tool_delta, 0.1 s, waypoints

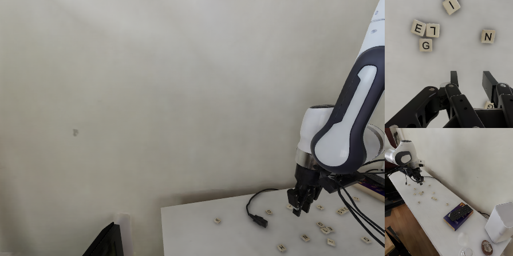R 354 436 505, -1 100 1, -91 0 -41, 37. Camera 494, 0 29 96, 100 0 0

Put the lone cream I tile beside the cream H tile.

R477485506500502493499
